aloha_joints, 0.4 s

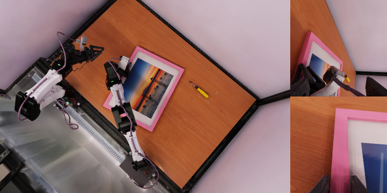R joints 61 142 101 -3 40 26, 387 165 28, 83 16 -53, 24 -97 8, 20. L joints 12 47 24 2 31 -66, 304 277 194, 89 -34 -31, 20 -32 93, 56. Camera 110 -227 1357, 14 13 -98, 67 -74 0
[0.205, 0.821, 0.421, 0.032, 0.539, -1.145, 0.64, 1.071, 2.475, 1.766, -0.056, 0.706, 0.461, 0.23]

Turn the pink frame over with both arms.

[0.205, 0.821, 0.421, 0.032, 0.539, -1.145, 0.63, 1.028, 2.396, 1.808, -0.183, 0.624, 0.469, 0.00]
